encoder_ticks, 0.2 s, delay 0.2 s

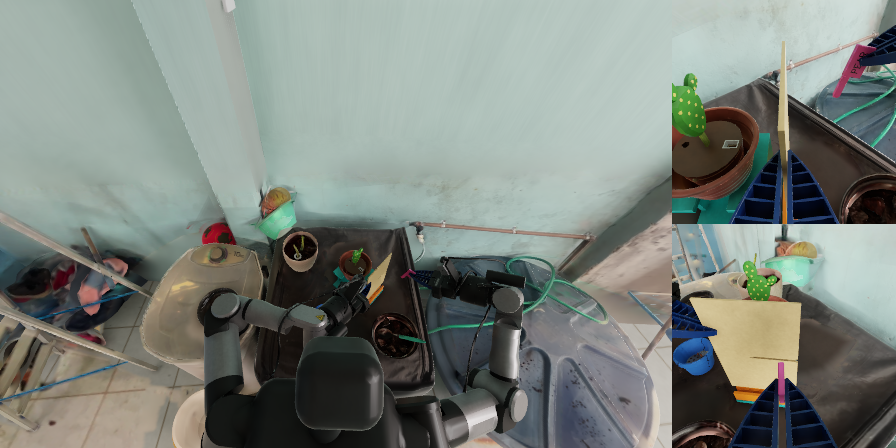R joints -25 -62 -27 -90 -111 86 -137, 442 -292 249, 50 78 -38, 84 -54 0, 5. L joints -85 41 -66 -129 18 70 15, 417 -131 217, 72 -62 -31, -66 -75 -1, 4. Camera -51 -15 1063, 67 0 -75, 2 -100 1
1761,1342,1737,1030,784,3032,490,5,1081,2520,1296,578,2258,2850,2218,4

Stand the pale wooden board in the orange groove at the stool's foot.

1761,1342,1737,1030,784,3032,490,0,1116,2506,1263,582,2192,2843,2209,0
